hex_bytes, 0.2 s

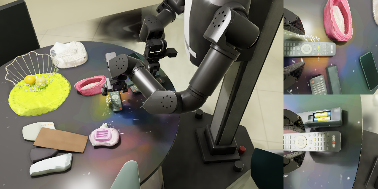R 25 1035 1064, -16 98 -7, 42 0 -91, 47. L -137 996 964, -10 89 45, 98 0 22, 69. Camera 1060, 0 72 69, 100 0 0

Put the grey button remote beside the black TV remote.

80A805825800800800E9E7CF7F09467EB7E980E409
